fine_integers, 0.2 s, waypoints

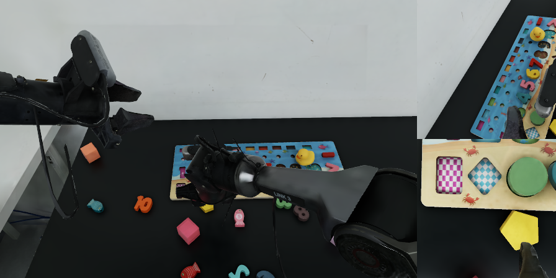R 386 48 59, 31 -2 -95, 2 -100 2, 32. L 395 159 327, 48 -69 -55, -88 -41 -25, 49. Camera 26 40 642, 68 2 -73, -3 -100 -5
38603,4842,5929,30837,318,4925,3219,39489,15859,32654,20356,-14904,12889,4867

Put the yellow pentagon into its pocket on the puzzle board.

38093,5865,6857,31017,257,5382,3208,39485,15858,32651,20360,-14897,12865,4920
